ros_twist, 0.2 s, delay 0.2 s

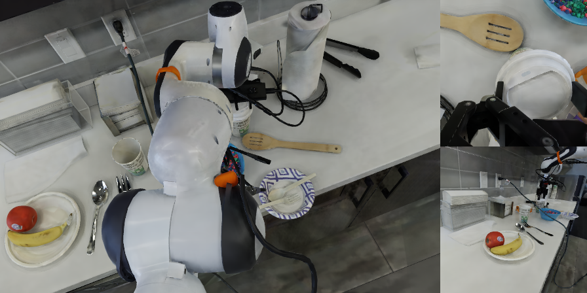R 682 -218 128, -2 1 -100, 17 98 0, 76. Camera 95 -143 954, 50 0 -87, -21 -97 -12

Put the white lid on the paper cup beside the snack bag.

twist: {linear: {x: -0.001, y: 0.001, z: -0.002}, angular: {x: 0.00, y: 0.00, z: 0.00}}
gripper: {position: 0.041}
